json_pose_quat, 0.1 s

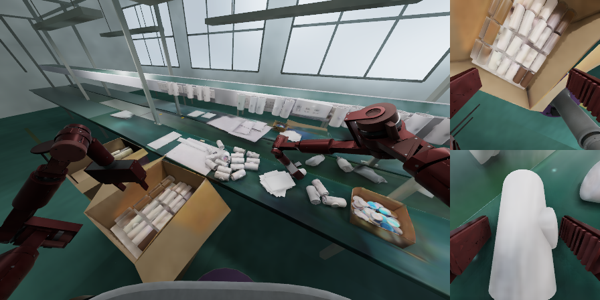R 666 -466 24, 16 -69 -71, -97 -23 1, 71. L 429 404 181, 12 -2 -99, 3 -100 3, 92. Base. Camera 95 -1 648, 79 1 -61, 2 -100 0
{"right": {"position": [0.666, -0.466, 0.024], "rotation": [0.240, 0.726, -0.573, 0.297], "gripper": 0.071}, "left": {"position": [0.429, 0.404, 0.181], "rotation": [0.013, 0.998, 0.016, 0.061], "gripper": 0.092}, "base": [0.000, 0.000, 0.000]}

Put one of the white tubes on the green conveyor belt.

{"right": {"rotation": [0.239, 0.726, -0.572, 0.297], "gripper": 0.064}}
